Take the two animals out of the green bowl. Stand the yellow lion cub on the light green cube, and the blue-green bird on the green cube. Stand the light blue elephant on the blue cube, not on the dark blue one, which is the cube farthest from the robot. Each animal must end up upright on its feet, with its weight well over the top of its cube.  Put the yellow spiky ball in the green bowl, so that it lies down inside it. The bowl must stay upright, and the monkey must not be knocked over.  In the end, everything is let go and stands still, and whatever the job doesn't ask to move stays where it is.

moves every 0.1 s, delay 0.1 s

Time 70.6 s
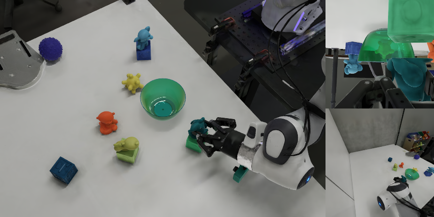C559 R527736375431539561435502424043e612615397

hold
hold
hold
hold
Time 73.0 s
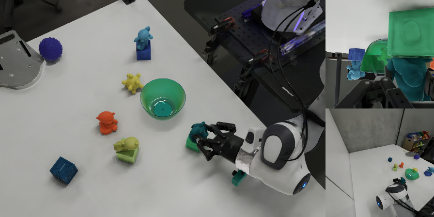C559 R528742375433540563432503426043e613621396

R499502500
hold
hold
hold
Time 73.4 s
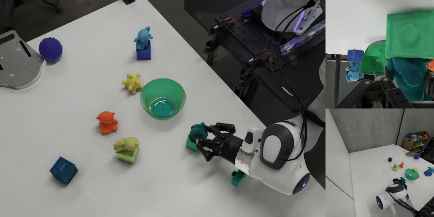C559 R528743375433541562433502426043e613621395

hold
R501500501500500500540
R501500501500500500540
R501500501500500500540
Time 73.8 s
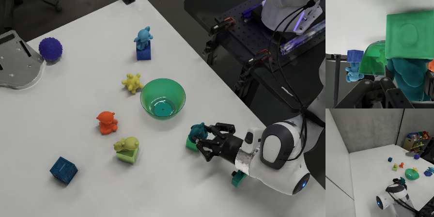C559 R528743375433541562433502426047e613621395

R501500501500501500533
R501499501500501500524
R500499501500501500514
hold
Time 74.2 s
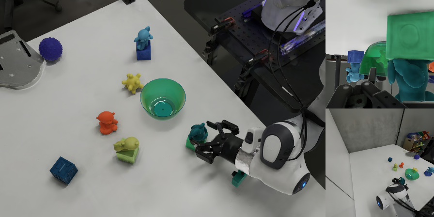C559 R528743375433541562433502426082e613621395

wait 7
R509492493
R517484485
R528472476
R537463469
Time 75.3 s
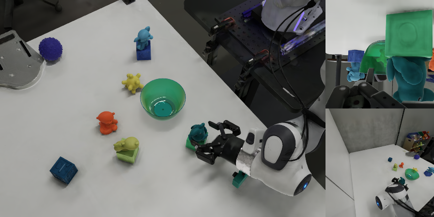C559 R529741373433541562432502426084e614620396

R520457484496501492500
R499455502493503485500
R479460521491505481500
R467467531490505479500
